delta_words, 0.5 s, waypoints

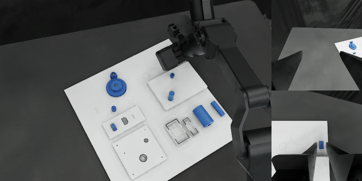R 126 704 477, -25 87 43, 86 0 51, 20. L -327 468 118, -19 63 75, 97 0 25, 86. Camera 759, -1 90 44, 100 1 0

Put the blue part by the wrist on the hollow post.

R right 1 away 2 tipaway 0 open 1 L right 0 tipaway 0 open 1
